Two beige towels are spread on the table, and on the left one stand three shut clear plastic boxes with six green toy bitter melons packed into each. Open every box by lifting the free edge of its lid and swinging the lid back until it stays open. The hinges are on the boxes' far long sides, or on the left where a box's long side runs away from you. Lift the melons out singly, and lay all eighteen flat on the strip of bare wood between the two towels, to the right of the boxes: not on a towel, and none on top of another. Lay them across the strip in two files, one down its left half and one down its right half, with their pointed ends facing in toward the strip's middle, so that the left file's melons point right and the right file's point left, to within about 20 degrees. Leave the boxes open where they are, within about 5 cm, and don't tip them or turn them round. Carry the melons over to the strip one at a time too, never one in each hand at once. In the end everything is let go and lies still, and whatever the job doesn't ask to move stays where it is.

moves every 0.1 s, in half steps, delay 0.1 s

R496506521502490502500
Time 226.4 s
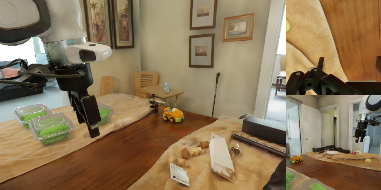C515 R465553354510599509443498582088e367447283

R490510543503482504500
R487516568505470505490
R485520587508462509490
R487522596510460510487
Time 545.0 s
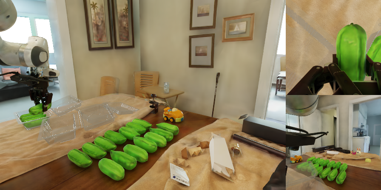C515 R371578465489599498408491539047e393464357

R574494402507464493490
R573496404507464493490
R573496406507466493490
R573496406507466493490
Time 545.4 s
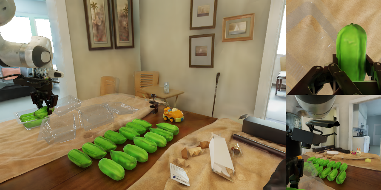C515 R382579454491600497403492524047e395458350

R573496406507466495490
R571496406507466495490
R571494408507466495490
R570494409507466495490
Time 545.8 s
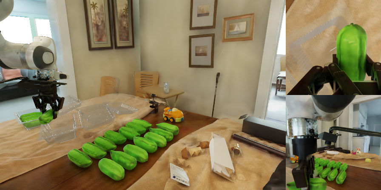C515 R393580443494600496401494509047e397454343

R568494409507466495490
R568494411507466495490
R568494411507466495490
R568494411507468495490
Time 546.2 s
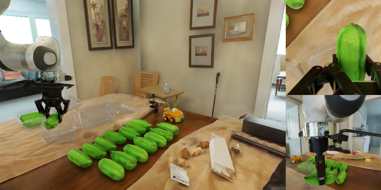C515 R403581432496600495400496493047e397450336

R570496413507468495490
R570496413507468495490
R570496413507466496490
R570494413505466497490
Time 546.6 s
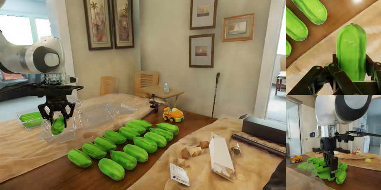C515 R413582421498600494402497478047e397448329

R571494415505466495490
R569494417507468495490
R569494417507468495490
R569496415507466495490
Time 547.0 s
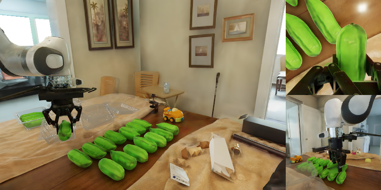C515 R423582410500600493407497464047e396446324

R571496415505466495490
R571496417505466493490
R573496416505466493490
R571496418504464491490
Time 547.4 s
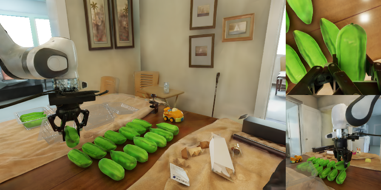C515 R433583399500600492413497451047e396445319

R571498418504464491490
R571498418504464491490
R570500419504464491490
R568510421503466493490
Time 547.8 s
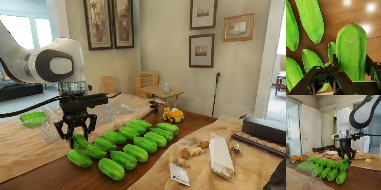C515 R444584388503600492422497438047e396444315

R564520424503468493490
R561528427503468493490
R549548441503474493490
R536560456503480495490
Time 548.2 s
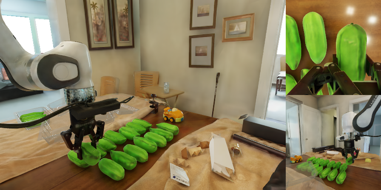C515 R454588378505599491431497428047e398444314

R525564471503484495490
R520560480504486497490
R514542489505488497490
R513534491505490497490
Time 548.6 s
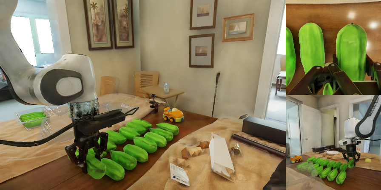C515 R457596373506599491434497425047e403445318

R511528494505492497490
R509524496505492495490
R509520496505494495490
R509518496505494497490
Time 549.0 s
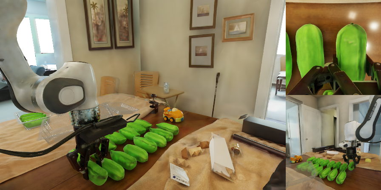C515 R458601373507599491436498423047e407447321

R507518496504496497490
R508518498504496497490
R510518498505496495490
R510514500505498495490
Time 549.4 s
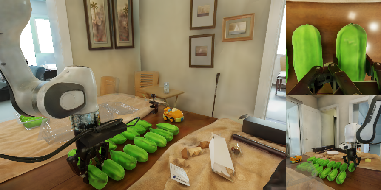C515 R458604372506599491437497423047e409448323

R510508500505498495490
R509502502505500497490
R507498505505500497514
R507498505505500497509
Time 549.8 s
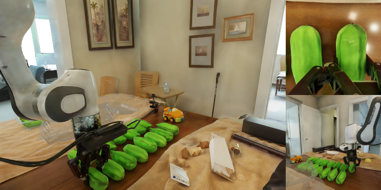C515 R458605372507599491437497422047e410449324

R507498503505500497509
R504498501
hold
R497500496
